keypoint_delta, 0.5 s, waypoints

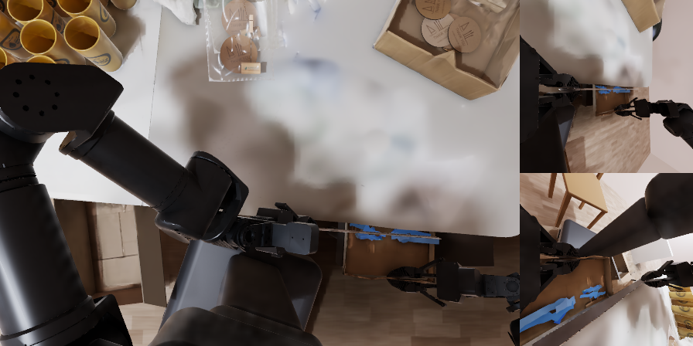R 346 886 -213, -79 61 -7, 11 25 96, 3. L 140 818 -90, 69 72 -6, -8 -1 -100, 3. Camera 851, 4 100 3, 100 -4 0

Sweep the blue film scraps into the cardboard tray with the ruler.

R500500500501501504500499495 L503487508504496506503495497
